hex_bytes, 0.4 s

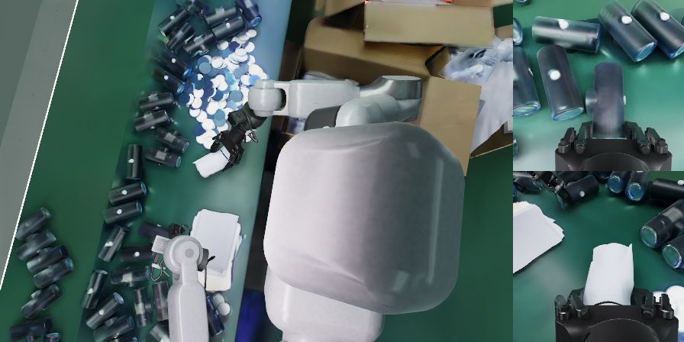R -128 1154 211, -49 73 -47, -60 10 79, 71. L -286 1161 -30, -41 90 13, 29 0 96, 47. Camera 1183, 0 99 15, 100 0 0

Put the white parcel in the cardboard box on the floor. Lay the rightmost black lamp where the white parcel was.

9647DB5B9800800800A808E982F5FB8077FF7F2FD0
